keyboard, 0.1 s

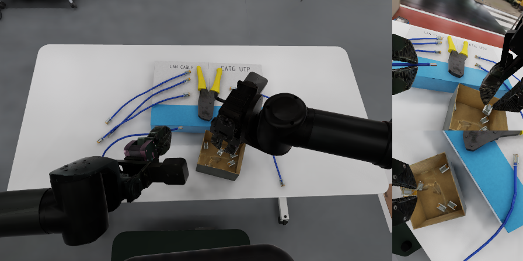R 120 733 266, 3 100 -1, 85 -3 -52, 12. L -35 704 298, 36 59 72, 21 70 -68, 4. Camera 862, 6 92 40, 100 -6 0

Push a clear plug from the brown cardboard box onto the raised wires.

R> a6 r3 w6 e4 x12 L> x4
